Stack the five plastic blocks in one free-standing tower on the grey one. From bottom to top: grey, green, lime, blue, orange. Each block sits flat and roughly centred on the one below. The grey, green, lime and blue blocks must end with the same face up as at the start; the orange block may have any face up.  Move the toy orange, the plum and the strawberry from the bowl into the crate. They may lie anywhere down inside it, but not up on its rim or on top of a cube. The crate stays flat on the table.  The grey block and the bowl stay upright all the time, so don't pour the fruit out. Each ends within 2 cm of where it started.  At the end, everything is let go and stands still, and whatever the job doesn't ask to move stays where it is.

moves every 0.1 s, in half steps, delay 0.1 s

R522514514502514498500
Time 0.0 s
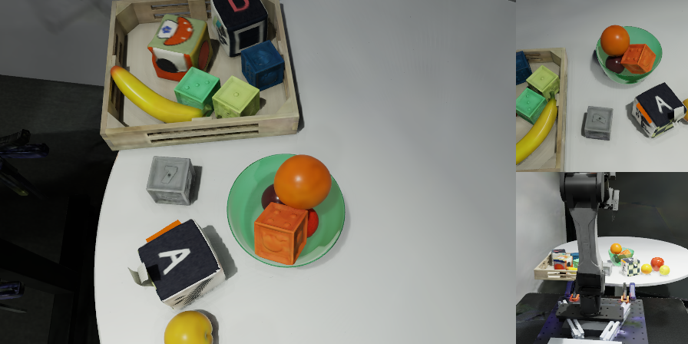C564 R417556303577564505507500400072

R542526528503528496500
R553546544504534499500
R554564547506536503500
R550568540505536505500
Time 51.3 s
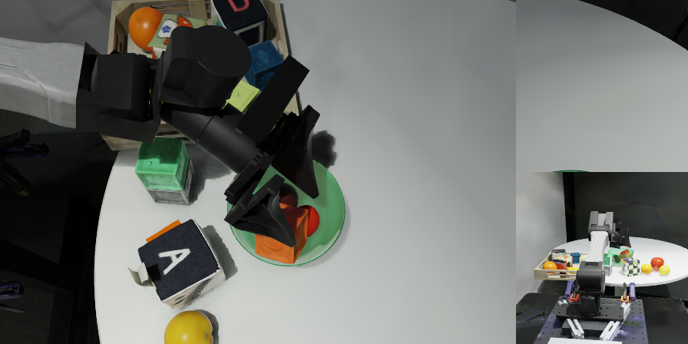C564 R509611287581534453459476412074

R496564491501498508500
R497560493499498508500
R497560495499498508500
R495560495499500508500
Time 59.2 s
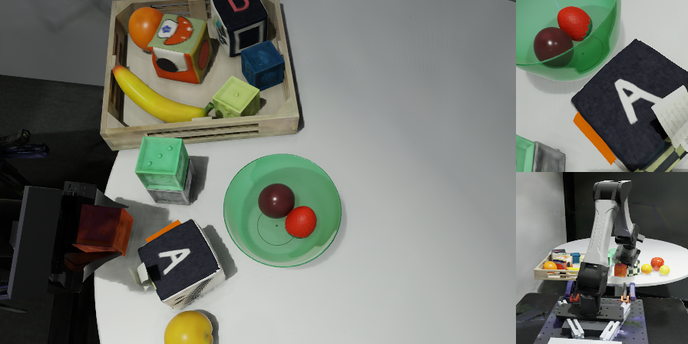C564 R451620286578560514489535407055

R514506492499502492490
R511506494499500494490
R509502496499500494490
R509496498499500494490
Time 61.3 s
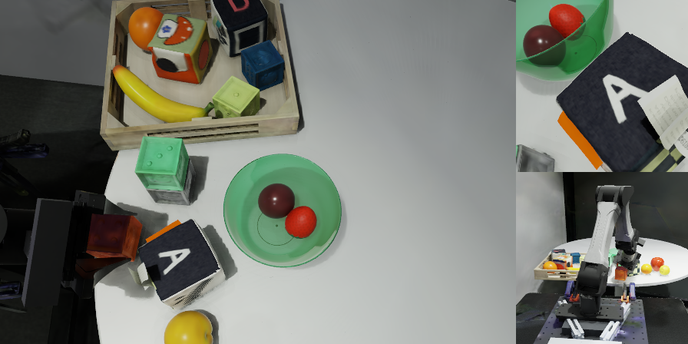C564 R452625286580558513490535407055

R508512499
R510510500
R510508500
R510502500
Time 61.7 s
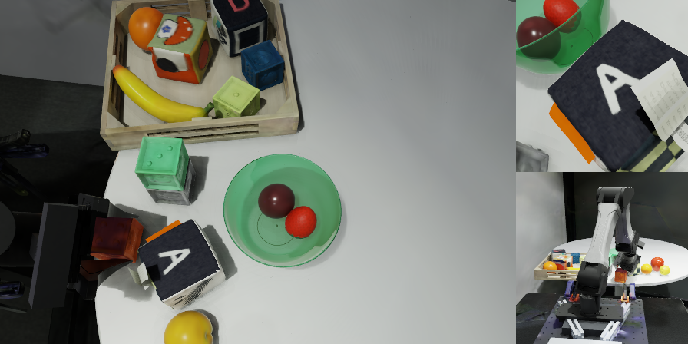C564 R452627286580559513489536407055

R508502499
R506502501
R506502501
R506502501
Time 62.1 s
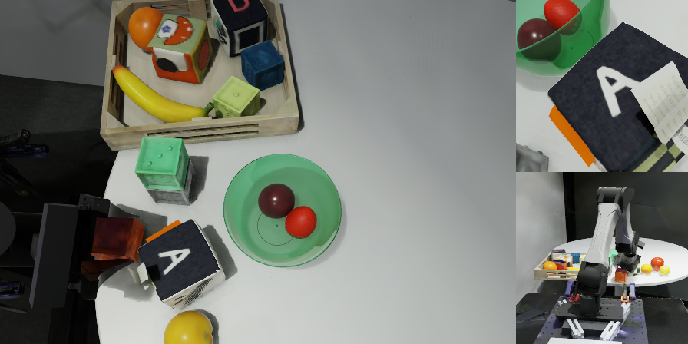C564 R453627286580558513490536407055

R500500500500500500490
R500500500
hold
hold
R500500500500500500519
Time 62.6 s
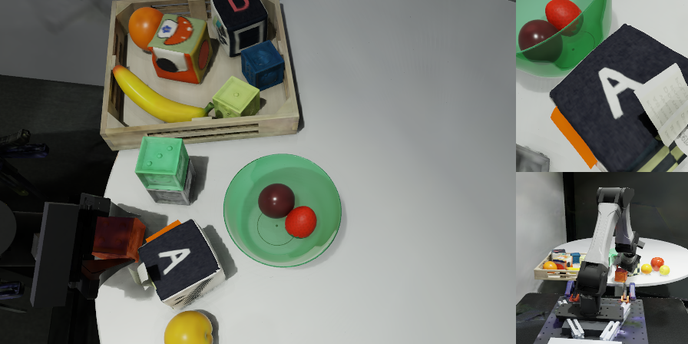C564 R453627286580558513490536407055

R500500500500500500519
R500500500500500500519
hold
R500496500
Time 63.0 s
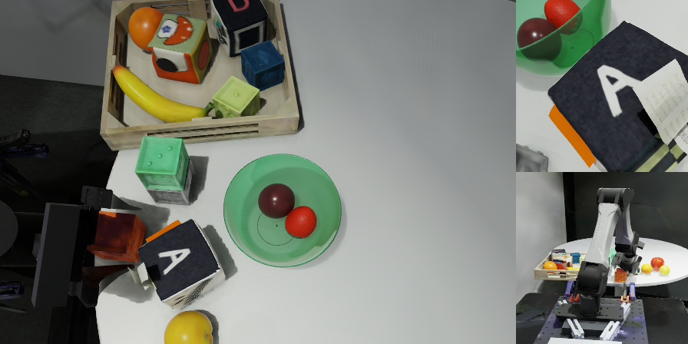C564 R453628286580558513490536407075

R500496500
R500496500
R500496500
R500496500
R500496500
hold
R500496500
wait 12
R491468492
R482442487498500498500
R470426476500506500500
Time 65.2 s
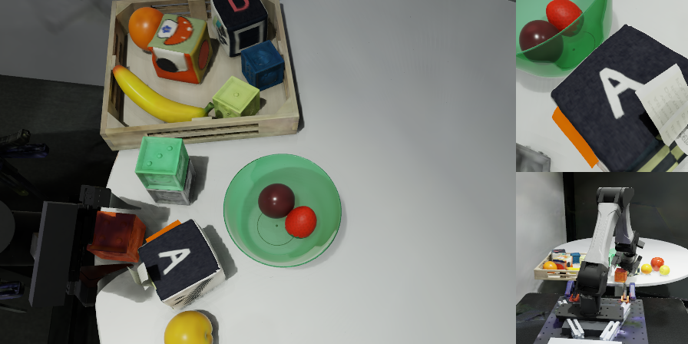C564 R452626286581558513490536407074

R465426471500514502500
R476442473502528511500
R487458481504540521500
R518470499505548525500
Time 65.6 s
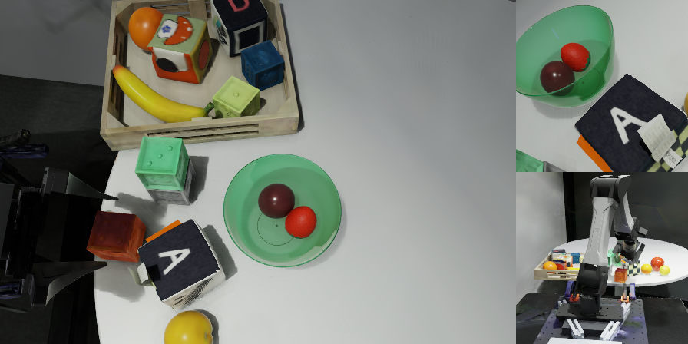C564 R450610283583555507484535408074

R548466515504550523500
R567466523502544513500
R570482519501538508500
R561510509500534512500
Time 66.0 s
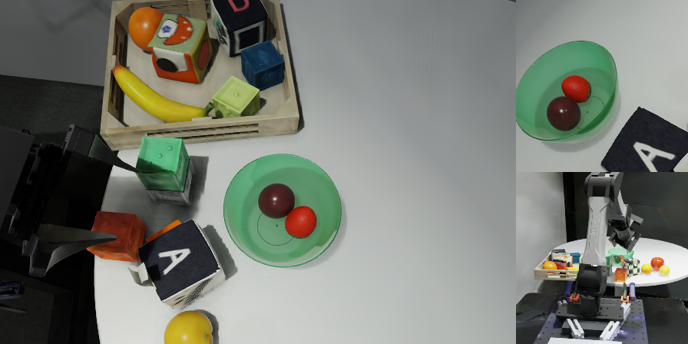C564 R460598288582557493468535412074

R537538499501528516500
R538548501501526516500
R549546509499526514500
R566540516500524510500
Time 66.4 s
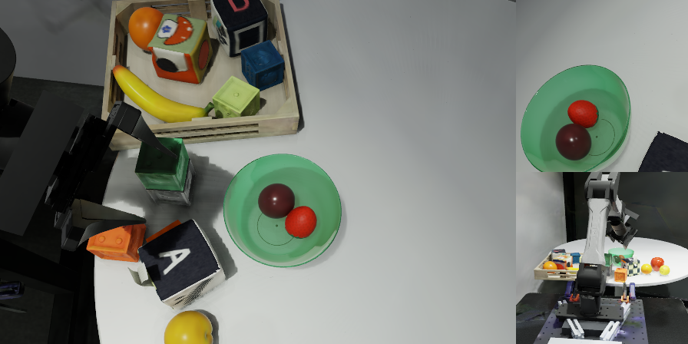C564 R469597291579558484457535416074

R556536518501520508500
R541538512501518508500
R532542502500516510500
R529544497498514510500
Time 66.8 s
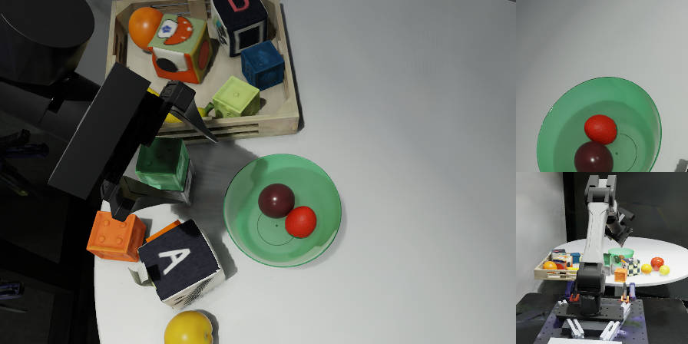C564 R479597296578558479452535419074

R525546498498512510500
R519546497499510508500
R516542503501508508500
R515540505501508508500
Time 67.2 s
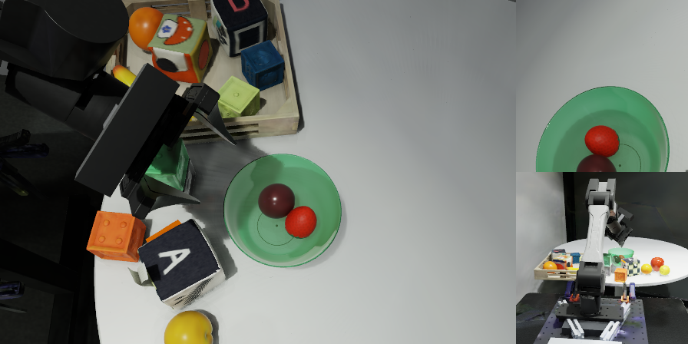C564 R483598296577558475448534422074

R518538501499508506500
R518540501499508506500
R512542500499506508500
R509542498499504508500
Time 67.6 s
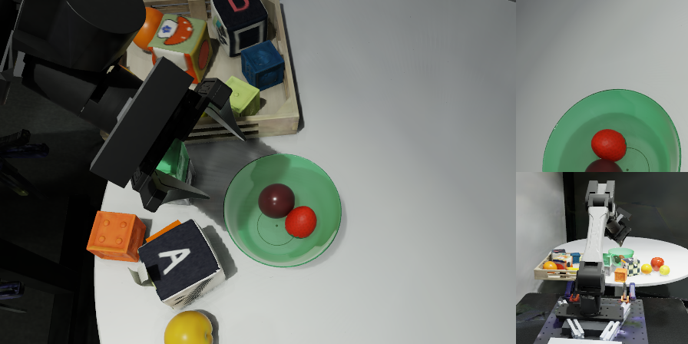C564 R486598298577558473447535423074

R503540496501504508500
R501540494501504508500
R503538494499504506500
R503538494499504506500
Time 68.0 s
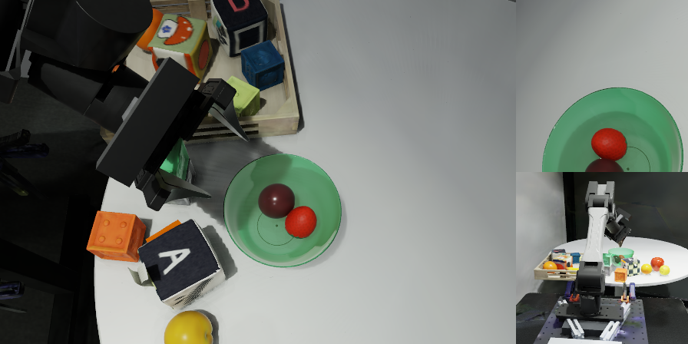C564 R486599298576559473446534423074

R501534494499502506500
R501522496
R502504498
R504492499
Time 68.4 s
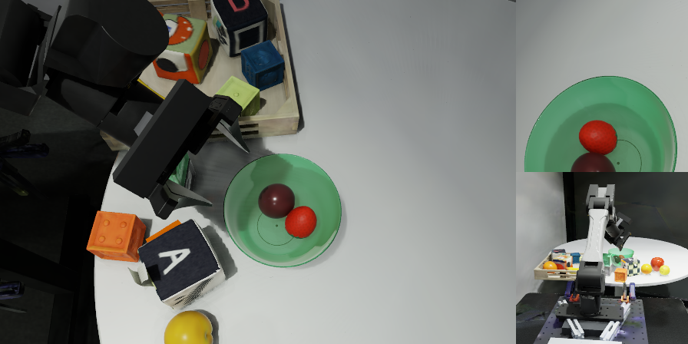C564 R486605297574561472444532424074

R504488499
R502494500
R500496500
R500496500
R500496500
R500496500
R500496500
R500496500
R500496500
R500496500
R500496500
R500496500
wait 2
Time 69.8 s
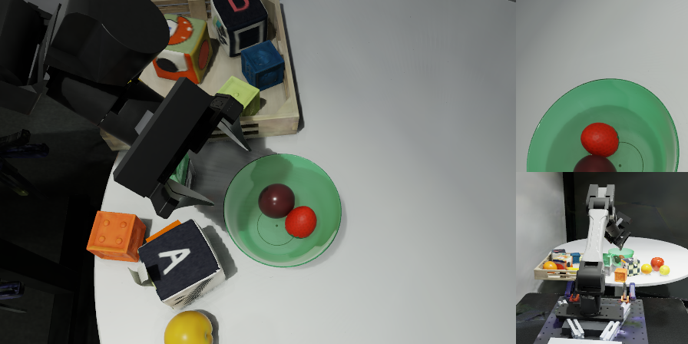C564 R486604297574561472444532424074

R525510488496494497480
R549520477491488496480
R553522477491486494491
R562542471491486496508
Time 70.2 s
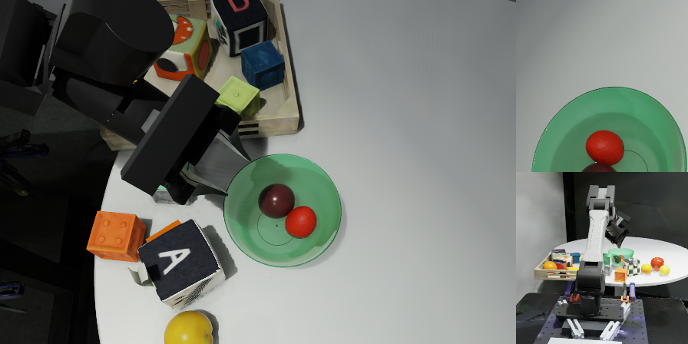C564 R490603297576558472447532422051

R559560468490484500500
R569568468490482500500
R569572470488482500500
R562572473488482500500
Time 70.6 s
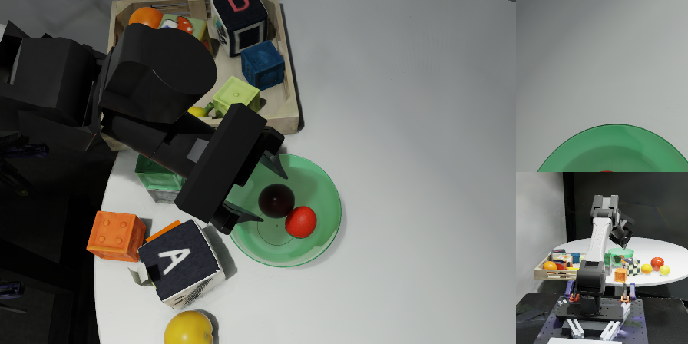C564 R501608291580554473451530418055

R544560482489484502500
R525554498493488503500
R513552508497490506500
R508554514499492506500
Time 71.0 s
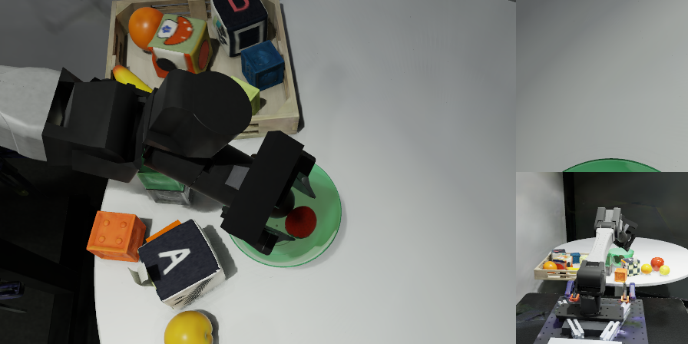C564 R509614288583550474456528415055

R508560512501494506500
R502568511501496508500
R498568510501496508500
R496564511500496510500
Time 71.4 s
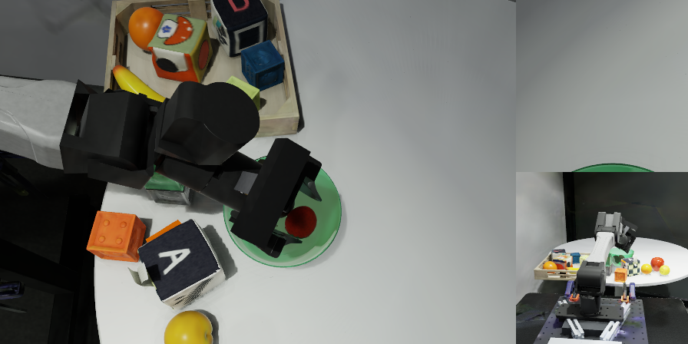C564 R511617288583549474457529414055

R496550511501496508500
R499546514501496506500
R497546516501494508500
R499550516501494506500
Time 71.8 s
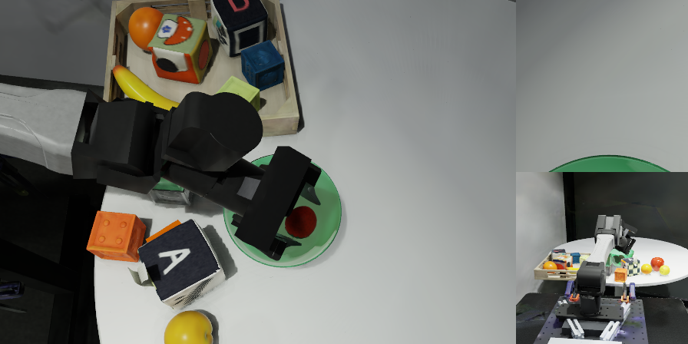C564 R511620288583549475457529414055

R495554513501496508500
R492554513500496510500
R494546511501496508500
R492538511501496508500
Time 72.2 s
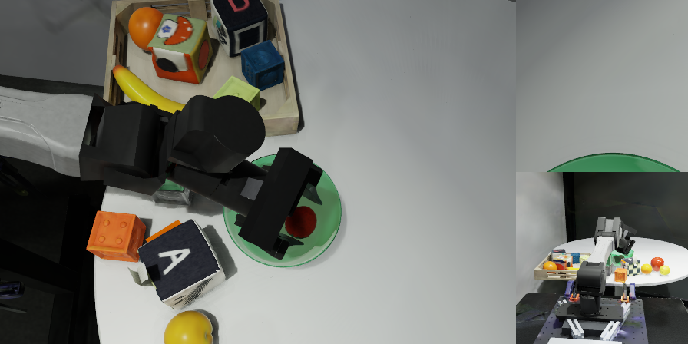C564 R512623289584549475457529414055

R492534509501496508500
R492534509501496508500
R492534509501496508500
R492534509501496508500
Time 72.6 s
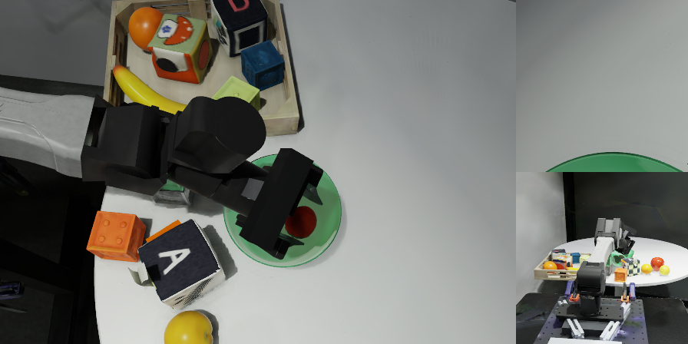C564 R512623289584549475457529414055

R490532508501496508500
R493520505501498506500
R498506502
R500496500
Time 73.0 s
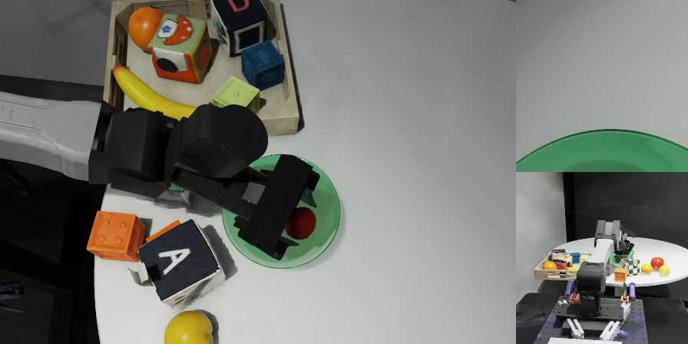C564 R511628290582552476457527414055

R502494498
R500496498
R500496498
R500496498
R500496498
hold
R500496498
R502496498
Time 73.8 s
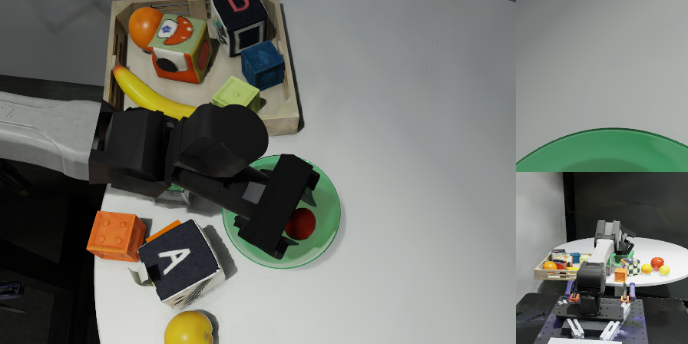C564 R511628290582553476457527414055

R502492498
R504490499
R504492499
R504490501
R504490501
R504490501
R504490499498500498495
R504492499498500498495
R504492499500500498490
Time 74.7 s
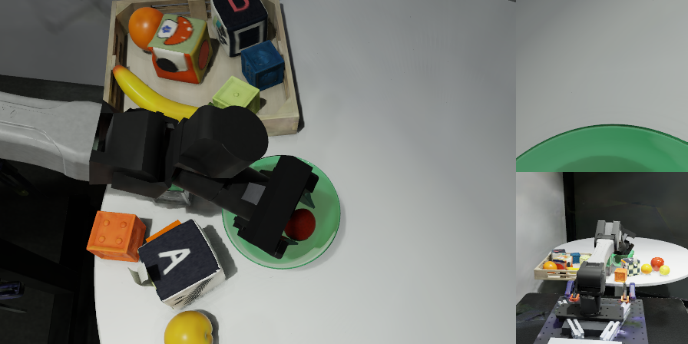C564 R510628290581553476457527414049

R504492501500500498490
R502492500500500498495
R500500502500500500490
R498502500500500500495
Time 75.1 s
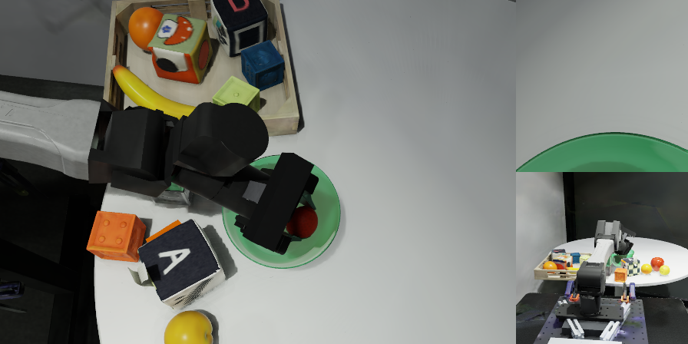C564 R511627290582552476458527414043

R498502500500500500495
R498502500500500500490
R498502500500500500495
R500496500500500500495
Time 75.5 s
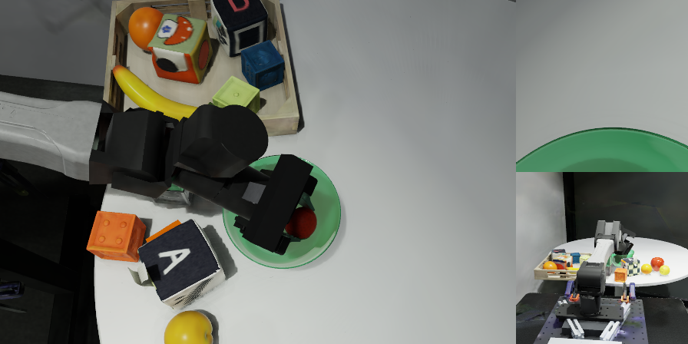C564 R511628290582552476458527414041

R500494500500500500495
R500494500500500500505
R500494500
R500494500
R500494500
R500494500
R500496500
R500496500
R500494500
R500496500
R500496500
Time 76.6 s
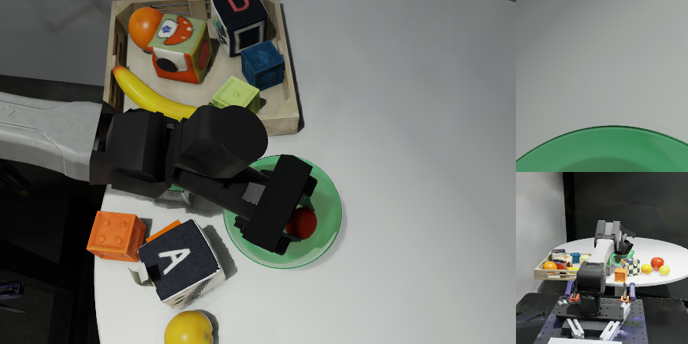C564 R511628290582552476458527414041

hold
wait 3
R505478495501500496500
R510454490499500492500
R510448492499500492500
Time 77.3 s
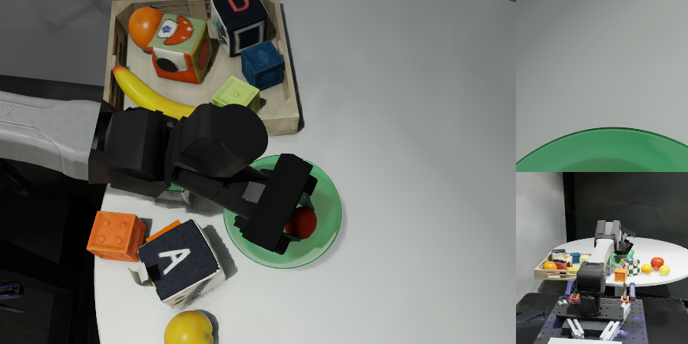C564 R511627290582552476458527414041

R511448494500500490500
R509448494500500490500
R507450493500502490500
R509428494498500487500
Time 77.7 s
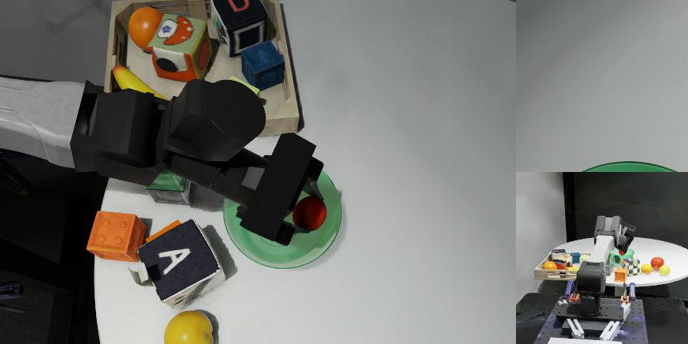C564 R513617290585548476459529414041

R513400494499498482500
R509380508495488481500
R500372520491478482500
R481398537488474488500
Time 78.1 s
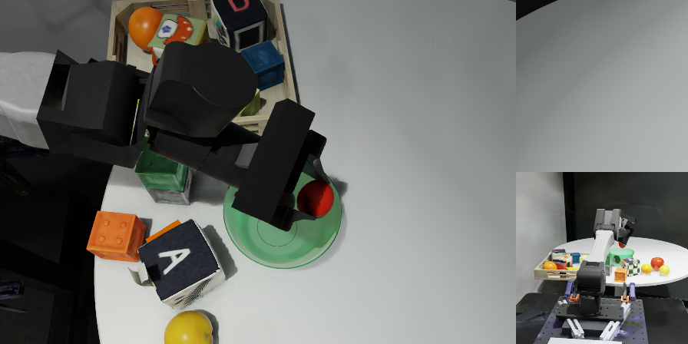C564 R513603291588543478463531412041

R466430551487474494500
R454462561486474497500
R470488551488478498500
R467510557490480500500
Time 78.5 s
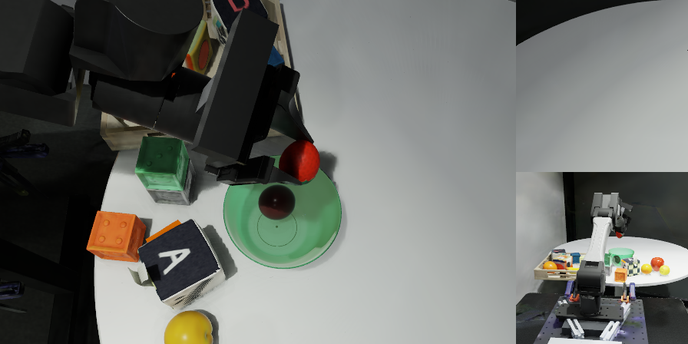C564 R506589296590541486474526407041

R463520556491482504500
R449526558492482509500
R465512544493486503500
R465504548494486501500
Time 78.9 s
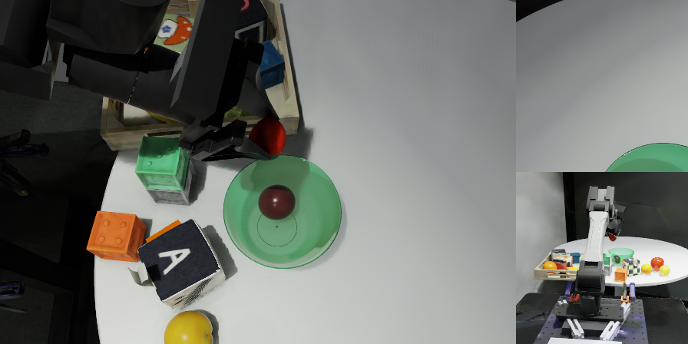C564 R497593305588546493481521404041

R462502552494486501500
R451508558493484505500
R463508548493486503500
R460508552493486505500
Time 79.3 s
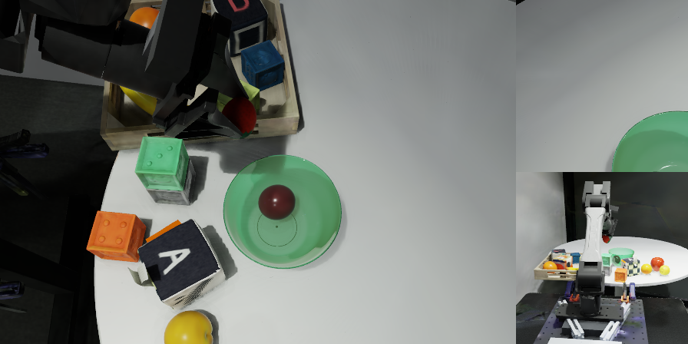C564 R489593313587550498488517402041

R456508551493484505500
R443512557492484509500
R457510543495486505500
R455512547495486507500
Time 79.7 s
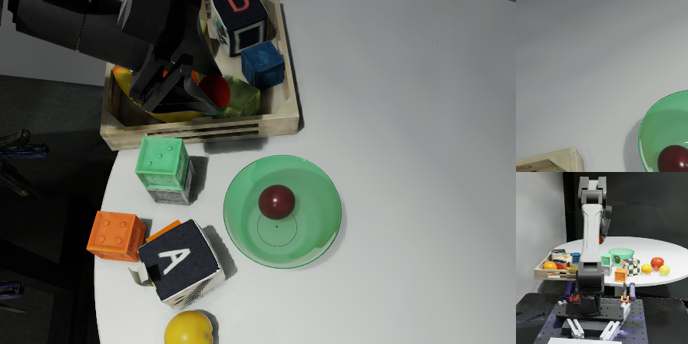C564 R482593322585553503495514401041

R448518547492486509500
R435524555492484513500
R450522540492488511500
R447522543492488511500
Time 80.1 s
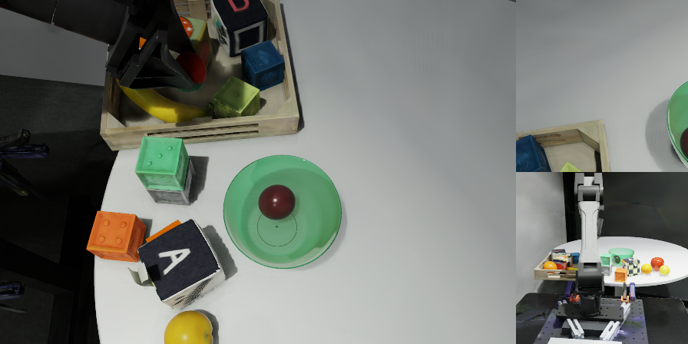C564 R474592330583555509503511401041

R443524544492488511500
R432528548491486515500
R449524535492490513500
R450526540490488510500
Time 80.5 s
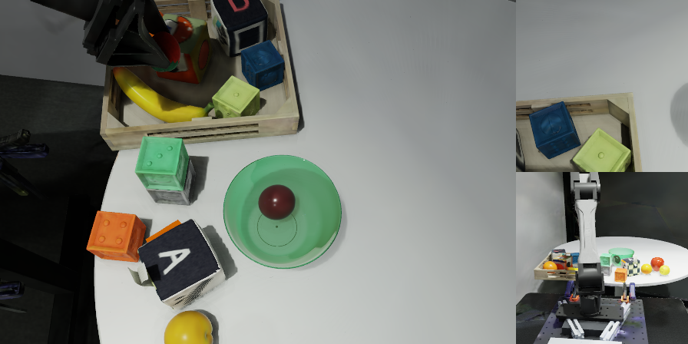C564 R465593338579559514510509401041

R446532541490488512500
R434538547487486514500
R449534533490490512500
R452542538490488512500
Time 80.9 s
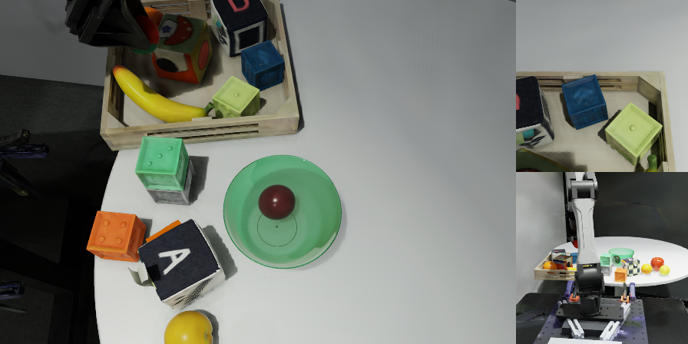C564 R457594347575563519519507402041

R454548540488488512500
R448558547485484514500
R457554537487486514500
R462564540487484514500
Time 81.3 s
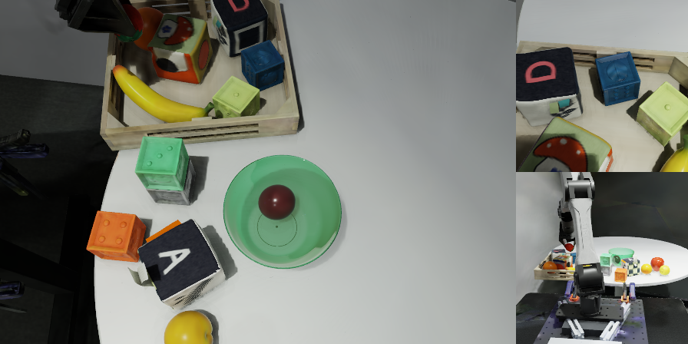C564 R450597355571566523527505404041

R469576537487482514500
R478590532485480514500
R485604528485480516500
R494606519487482514500
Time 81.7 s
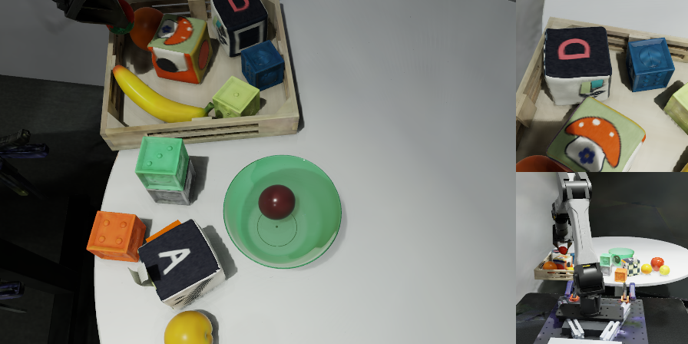C564 R445601361567570526535501406041

R504598513492484511500
R513582508497492504500
R518570512
R519558510
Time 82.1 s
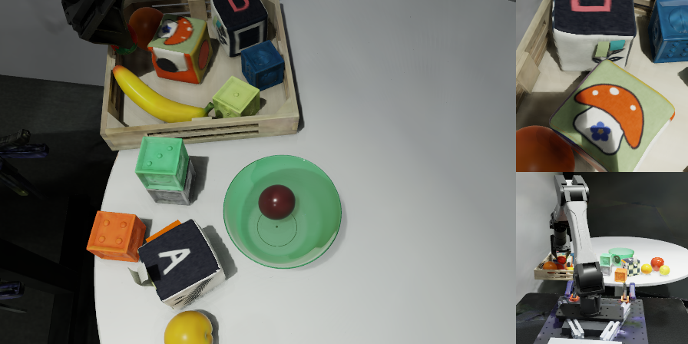C564 R443612363560575527541499409041

R511560504
R506564501
R500568498497500506500
R497572495495500507500
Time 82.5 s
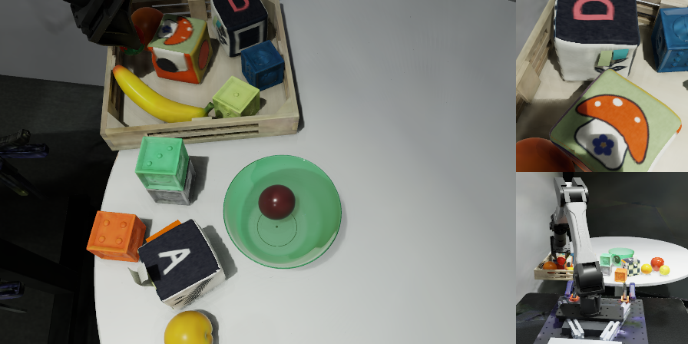C564 R445614364562573528542500409041

R495570495495500507500
R497566495497500506500
R497564495
R497560495
